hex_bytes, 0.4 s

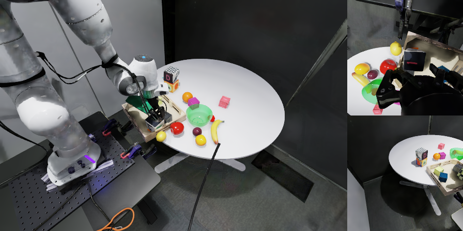R -110 653 577, 1 100 1, -80 0 60, 88. Camera 758, 0 75 67, 100 0 0

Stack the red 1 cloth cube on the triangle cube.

8048068E2800800800000
